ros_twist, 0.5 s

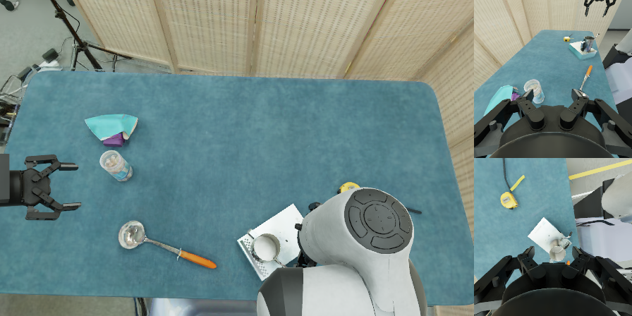R 331 -154 224, 0 0 -100, -98 22 0, 85. L 435 368 171, 25 -75 -61, -96 -29 -4, 85. Camera 273 -3 856, 35 0 -94, 6 -100 3

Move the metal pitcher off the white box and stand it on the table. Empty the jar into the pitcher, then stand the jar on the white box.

right_twist: {linear: {x: -0.001, y: 0.070, z: -0.060}, angular: {x: -0.01, y: 0.00, z: -0.17}}
right_gripper: {position: 0.085}
left_twist: {linear: {x: 0.079, y: 0.078, z: -0.090}, angular: {x: -0.63, y: -0.15, z: 0.17}}
left_gripper: {position: 0.085}
